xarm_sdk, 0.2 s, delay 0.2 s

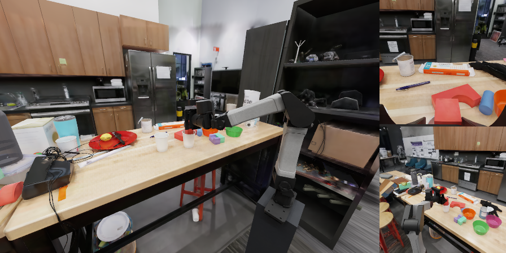R 472 94 137, 94 -31 -13, -31 -95 1, 53. Camera -53 586 389, 68 -64 -34, -68 -73 2
arm.set_servo_cartesian([471.5, 94.0, 136.9, 175.6, -82.2, -13.8])
arm.set_gripper_position(609)

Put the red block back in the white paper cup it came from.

arm.set_servo_cartesian([441.3, 98.8, 135.9, 170.6, -79.3, -9.7])
arm.set_gripper_position(850)
